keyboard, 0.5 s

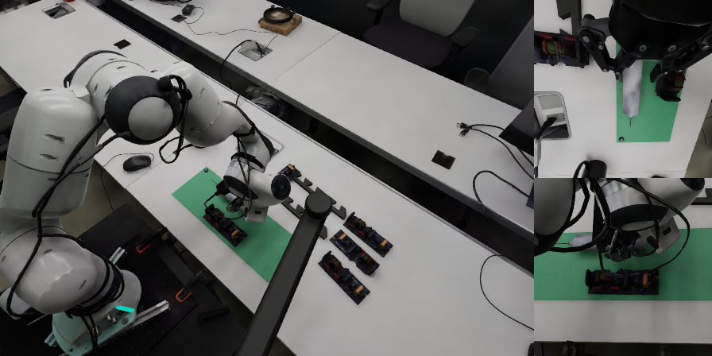R -114 939 552, -45 81 37, -66 -2 -75, 62. Camera 977, 0 82 57, 100 0 0

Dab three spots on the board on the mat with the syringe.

> r7 s1 x60
